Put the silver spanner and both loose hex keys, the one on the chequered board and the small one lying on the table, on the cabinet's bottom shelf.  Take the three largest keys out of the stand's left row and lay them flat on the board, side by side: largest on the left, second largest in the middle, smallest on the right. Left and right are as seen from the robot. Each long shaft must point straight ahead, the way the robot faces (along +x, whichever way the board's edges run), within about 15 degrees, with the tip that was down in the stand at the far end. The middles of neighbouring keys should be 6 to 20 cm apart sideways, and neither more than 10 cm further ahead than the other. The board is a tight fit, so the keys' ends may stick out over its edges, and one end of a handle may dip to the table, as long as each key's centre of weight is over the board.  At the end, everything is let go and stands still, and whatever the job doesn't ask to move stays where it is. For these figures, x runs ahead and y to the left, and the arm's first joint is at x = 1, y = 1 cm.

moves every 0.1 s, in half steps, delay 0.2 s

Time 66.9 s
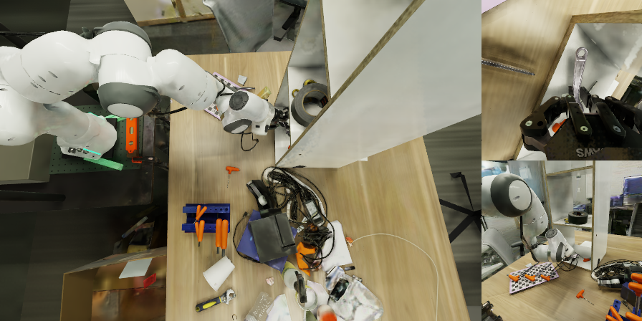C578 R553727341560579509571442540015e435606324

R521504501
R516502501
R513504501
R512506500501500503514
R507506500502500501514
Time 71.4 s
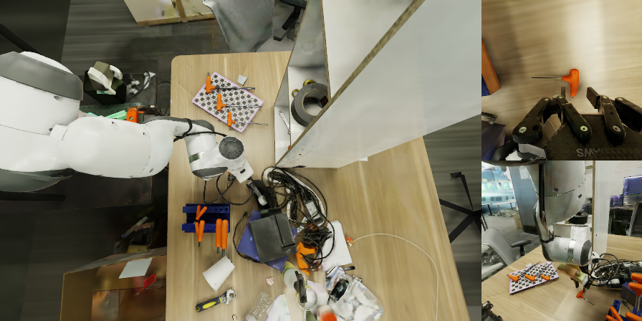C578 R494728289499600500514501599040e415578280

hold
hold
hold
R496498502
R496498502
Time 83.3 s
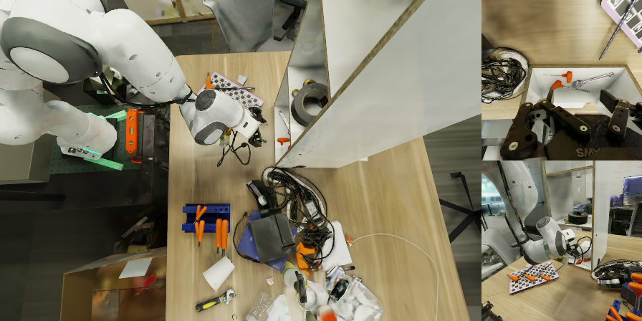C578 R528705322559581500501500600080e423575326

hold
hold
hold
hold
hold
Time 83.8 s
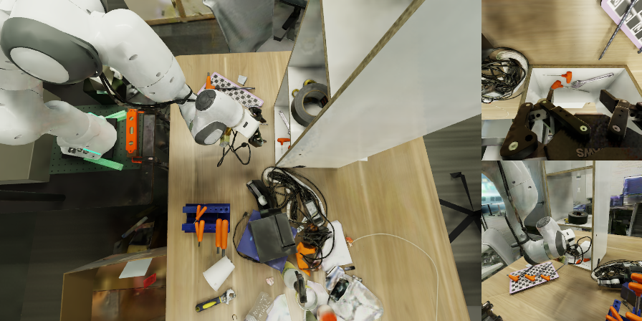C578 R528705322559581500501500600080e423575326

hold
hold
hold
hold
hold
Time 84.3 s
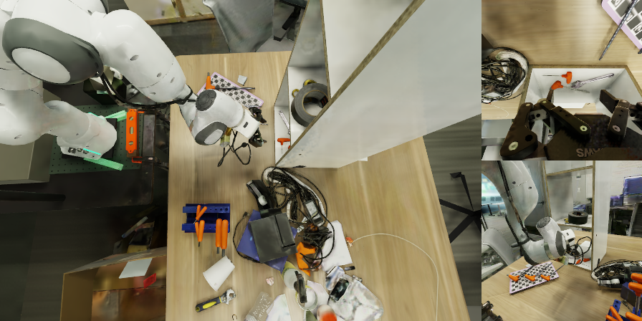C578 R528705322559581500501500600080e423576326

hold
hold
hold
hold
hold
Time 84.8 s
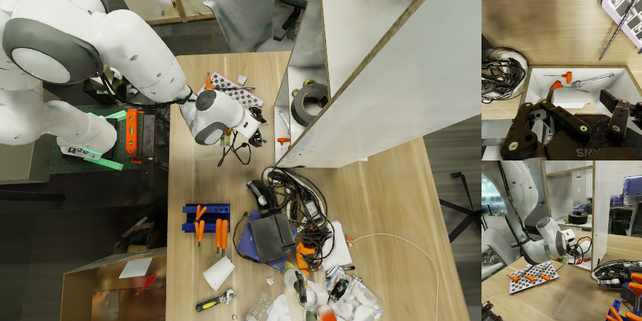C578 R528705322559581500501500600080e423576326

done
